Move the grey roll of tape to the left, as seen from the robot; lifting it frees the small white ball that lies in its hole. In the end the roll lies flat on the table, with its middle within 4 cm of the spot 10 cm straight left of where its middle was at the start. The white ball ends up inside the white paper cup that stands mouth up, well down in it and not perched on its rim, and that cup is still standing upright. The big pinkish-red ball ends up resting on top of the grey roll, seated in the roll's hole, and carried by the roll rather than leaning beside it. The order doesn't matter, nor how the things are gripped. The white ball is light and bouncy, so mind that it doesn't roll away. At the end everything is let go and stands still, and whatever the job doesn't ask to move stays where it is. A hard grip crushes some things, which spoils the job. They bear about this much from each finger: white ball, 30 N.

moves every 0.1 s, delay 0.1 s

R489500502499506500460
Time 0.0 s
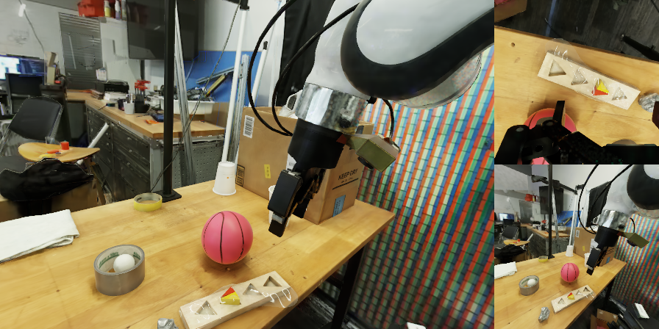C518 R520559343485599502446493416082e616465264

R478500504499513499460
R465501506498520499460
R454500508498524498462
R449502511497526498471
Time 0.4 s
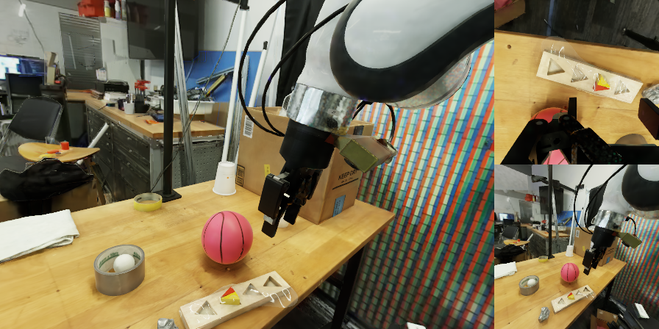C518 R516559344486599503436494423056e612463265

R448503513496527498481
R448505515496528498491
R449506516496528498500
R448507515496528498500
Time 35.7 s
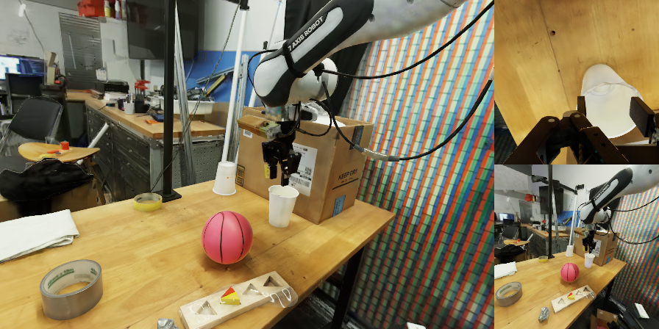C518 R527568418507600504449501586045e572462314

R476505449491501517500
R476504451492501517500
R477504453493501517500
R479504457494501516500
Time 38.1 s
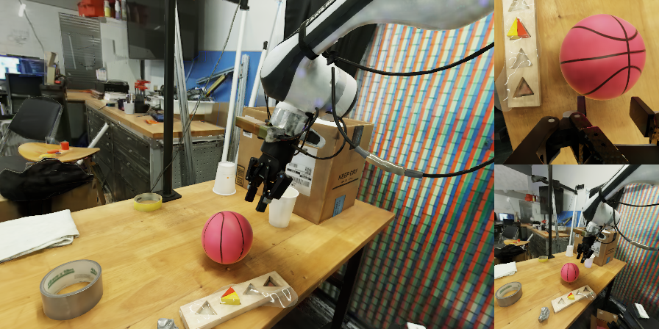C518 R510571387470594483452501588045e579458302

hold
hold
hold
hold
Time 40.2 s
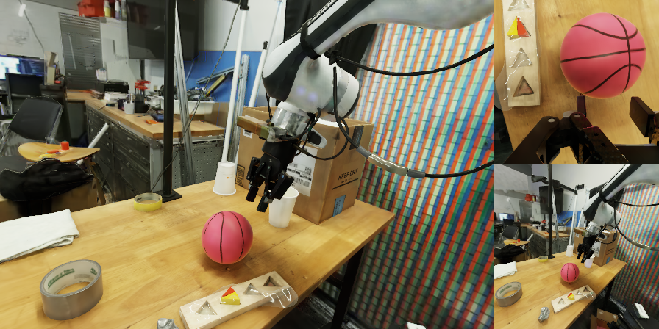C518 R510571387470594484453500588046e579458302

R499530505500499500535
R499542507501498500525
R499535506501499500517
R500539504501499499507
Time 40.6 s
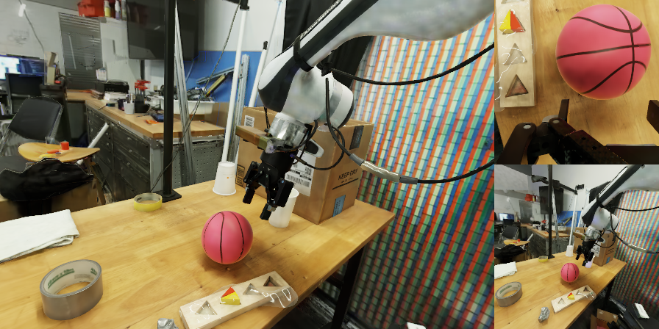C518 R510577388470594483452500588075e577458305

R499541501
R499530500
R497530497
R496530496
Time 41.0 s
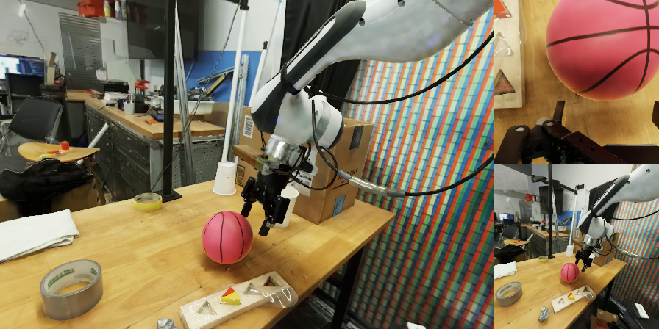C518 R510589389471594482451501587082e572461312

R492525493
R489520490
R487512488
R485506487
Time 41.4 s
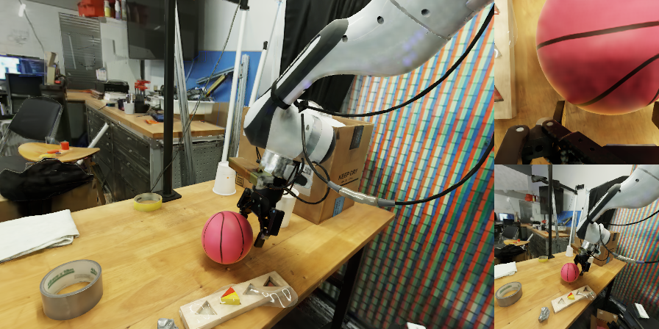C518 R507596388471594482451501587082e569463315

R483502486
R481500485501501501500
R477502482499502504500
R473504480497502506500
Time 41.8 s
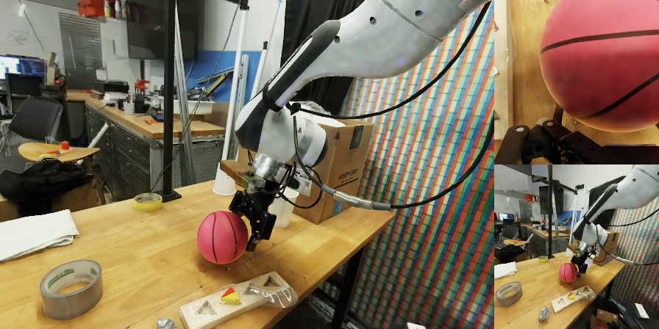C518 R502597385469593482450501586082e567464315

R470506478495501509500
R467507477494500511500
R464508477493500513500
R461507476493500514500
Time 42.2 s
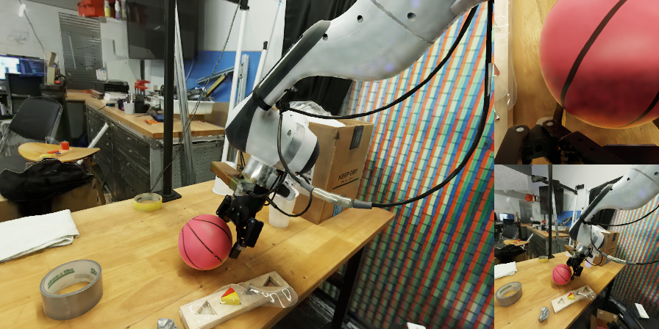C518 R493598380461590478451501587082e566464316

R459506476492499514500
R458506475491499515500
R471504483493499510500
R471504484493499511500
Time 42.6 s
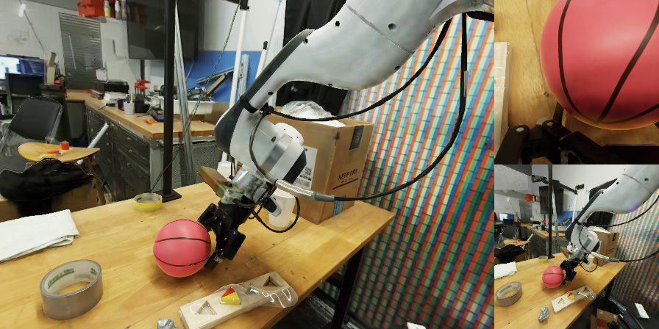C518 R480600372447580471452500588082e562467319

R468503482493499512500
R464502479492499513500
R465503479492499512500
R475503485494499509500
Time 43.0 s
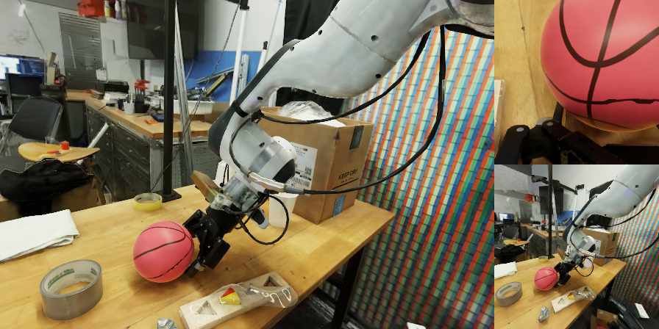C518 R471601367439572467452499587082e559469322

R479503487495500508500
R482502489495500507500
R484501489495500507500
R486502490496499506500
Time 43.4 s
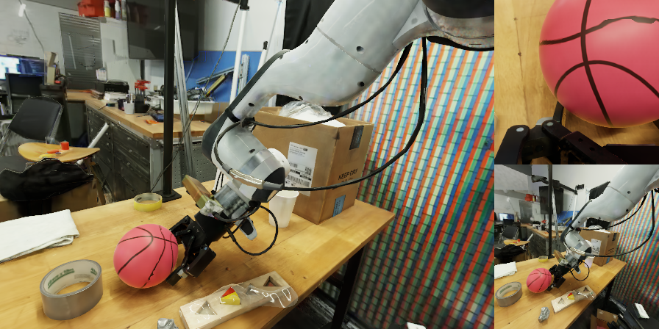C518 R462601362432563463452500588082e556472325

R489502491497499504500
R491502492497499503500
R492501493497500503500
R495501494498500502500
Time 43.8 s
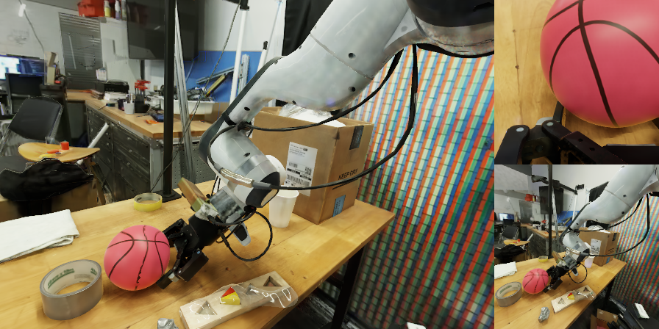C518 R458602360430559461451500587082e555474327

R495501494
R495501493
R495500493
R497501494
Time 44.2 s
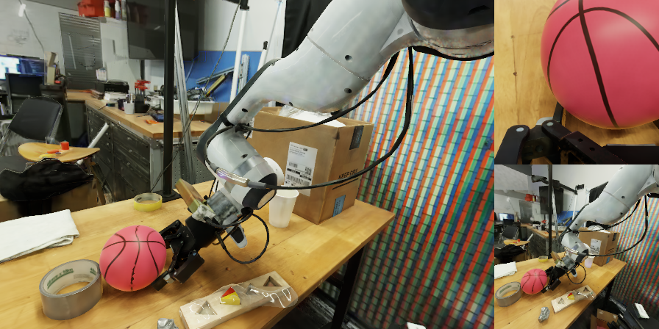C518 R457602360429558461451500587082e555474327

R499501496
R500502497
R501502497
R501502497
R501502497
R501501497
R501501497
R501501498
R501500498
R501500498
hold
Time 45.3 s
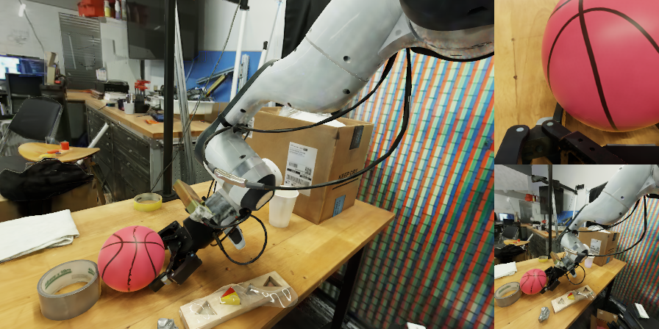C518 R456602358429557460451500587082e554475327

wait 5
R502496501501500498500
R503492501502500496500
R504485502503500493500
R505479502505500491500
R505471501507499488500
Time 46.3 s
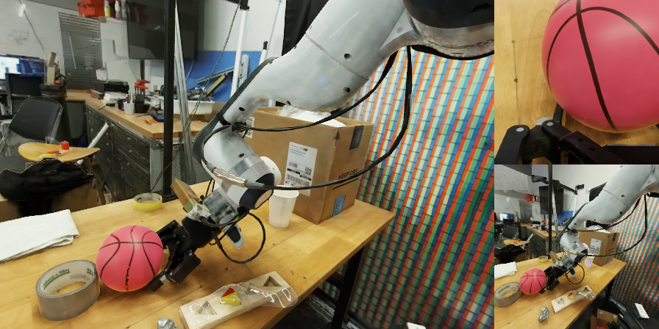C518 R455601358430559461452501587082e554474326

R505466500509499486500
R503463498510499484500
R501462496510500483500
R497462494511500483500
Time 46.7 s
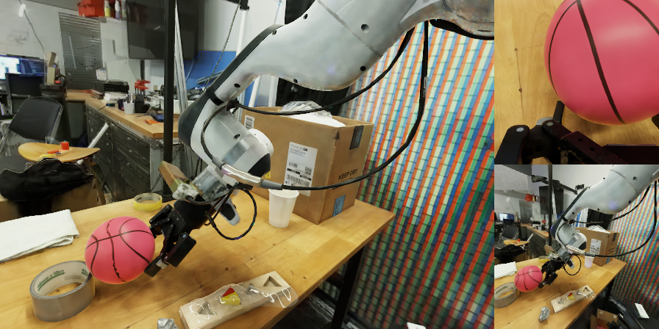C518 R454592358438570464451501587082e556469318

R493464492511500483500
R489468491511500482500
R484471491511501482500
R478475491511501483500
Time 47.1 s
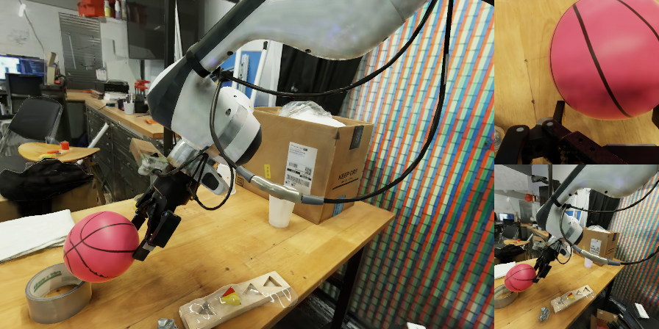C518 R451582354452583471450501587082e558465310

R473479492511501484500
R470484492511501484500
R469489492511500483500
R470493494507500487500
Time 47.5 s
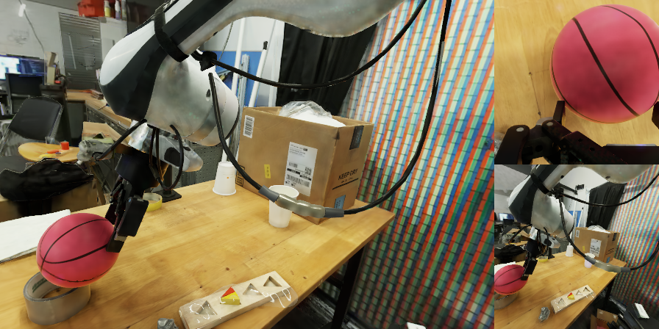C518 R443575348466592481451500587082e557464305

R471496497504500491500
R474497501502500495500
R478495503501500496500
R482486505501499496500
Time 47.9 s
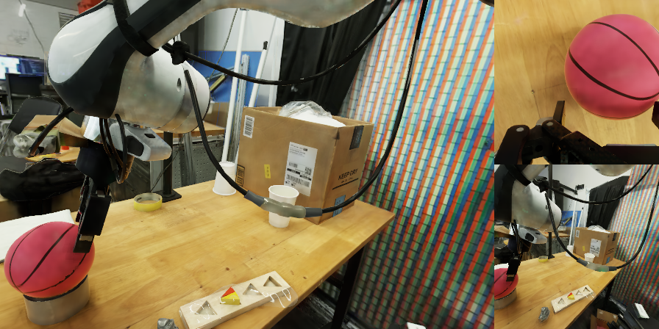C518 R435573343471595485452499587082e553466304

R486478505501499496500
R490469506501499497500
R494464507502500497500
R498467508502500497500
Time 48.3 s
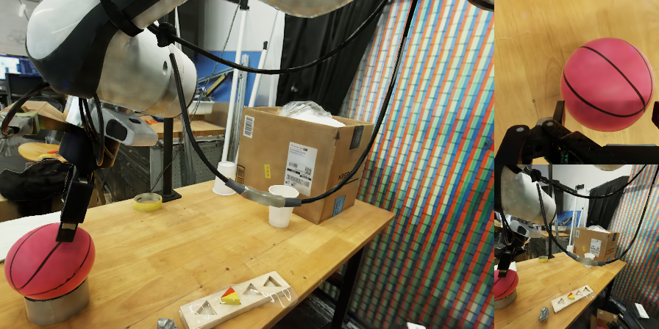C518 R431566342472595484451500587082e552466304

R502470508502499497500
R503480508502499497500
R504489508502499496500
R504496508502500496500
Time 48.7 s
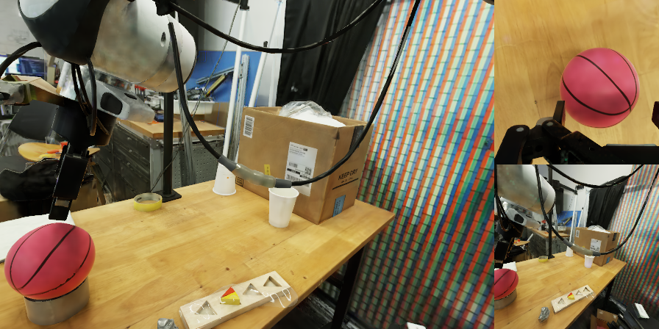C518 R430559342472595484451500587082e553465304

R504499507502500496500
R503499507502500497500
R503499507502499497500
R502498506
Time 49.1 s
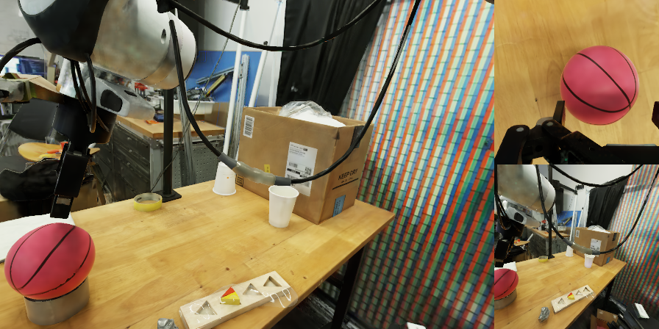C518 R430558343473595485451500587082e553465304

R500498505
R499500503
R498501501
R498503500
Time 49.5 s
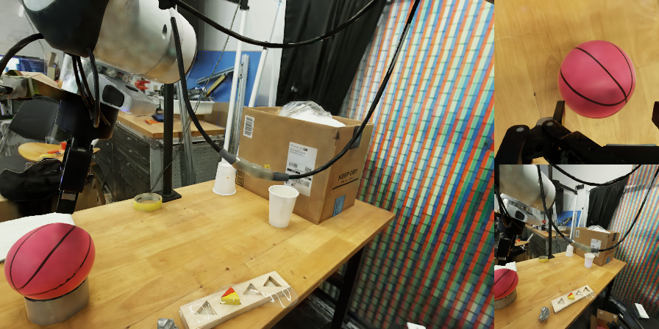C518 R431557344475596486451500587082e553465304

R498503500
R499502500
hold
hold
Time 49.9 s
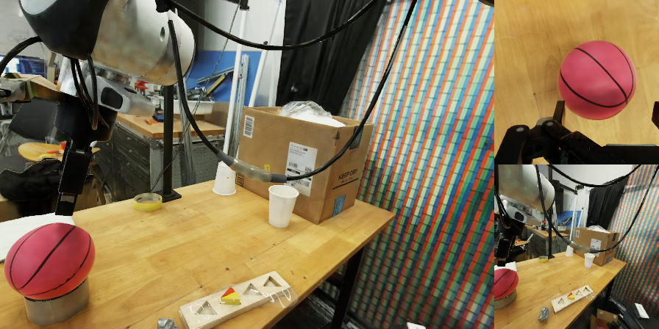C518 R431558344475596486451500587082e553466304

hold
hold
hold
hold
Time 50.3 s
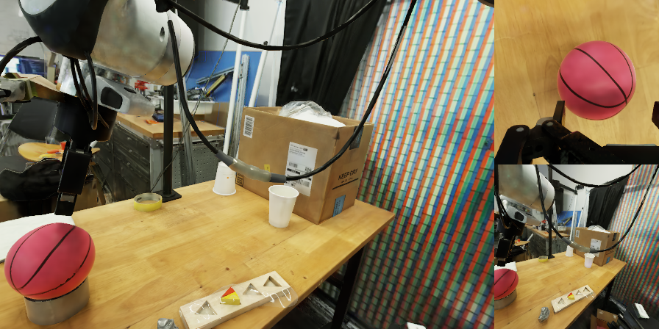C518 R431558344475596486451500587082e552466304

hold
hold
hold
hold
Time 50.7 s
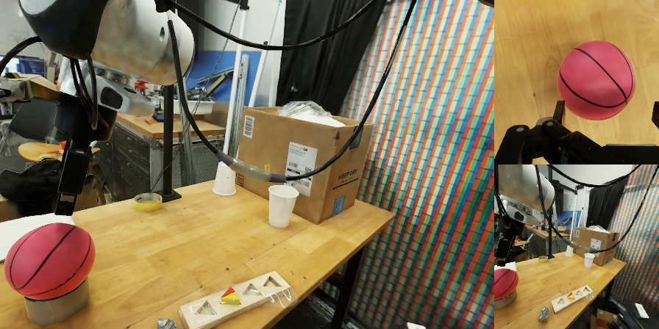C518 R431558344475596486451500587082e552466304

hold
hold
hold
hold
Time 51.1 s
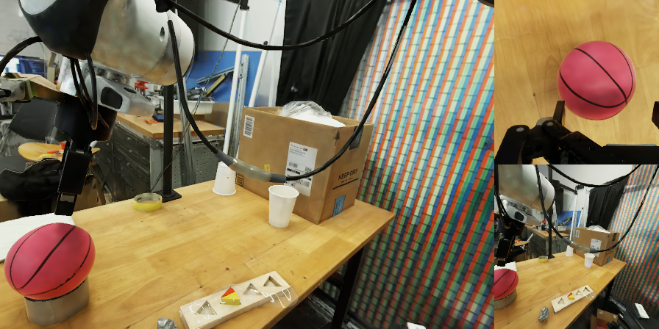C518 R431558344475596486451500587082e552466304

done
